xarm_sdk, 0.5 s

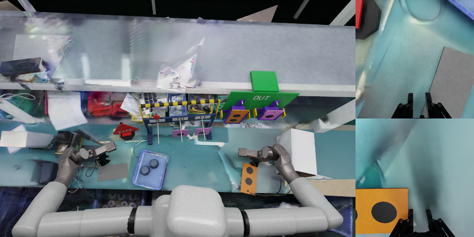R 310 -438 13, 2 5 -100, 97 -22 1, 21. L 292 470 64, 13 -25 -96, -89 -46 0, 21. Camera 77 54 1222, 39 -1 -92, 2 -100 2
right.set_servo_cartesian([310.5, -437.6, 12.6, 179.4, -3.0, 77.1])
right.set_gripper_position(254)
left.set_servo_cartesian([291.7, 469.5, 63.5, -179.8, -16.1, -62.7])
left.set_gripper_position(255)

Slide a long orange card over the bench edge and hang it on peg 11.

right.set_servo_cartesian([294.4, -434.9, 11.3, 179.7, -3.1, 77.0])
right.set_gripper_position(267)
left.set_servo_cartesian([291.5, 469.3, 63.5, -179.9, -16.1, -62.7])
left.set_gripper_position(266)
